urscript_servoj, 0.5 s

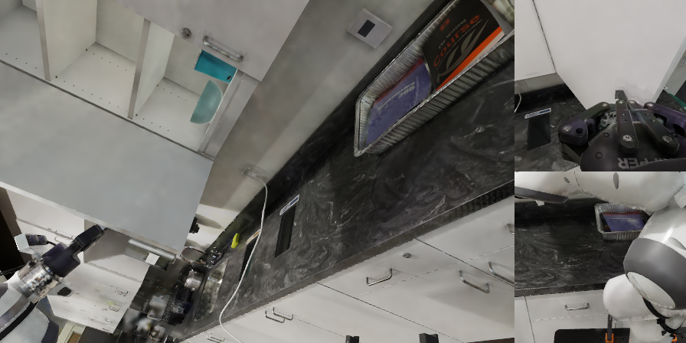R joints 11 -41 41 -123 -36 116 -105, 342 331 658, 88 -25 -41, -27 -96 0, 0. Camera 73 -539 541, 57 80 -21, 24 -40 -88
servoj([0.1969, -0.7169, 0.7241, -2.1385, -0.6303, 2.0164, -1.8342])
rq_move(255)

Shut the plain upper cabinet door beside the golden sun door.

servoj([0.2529, -0.8369, 0.5304, -2.3174, -0.6867, 2.1786, -1.9111])
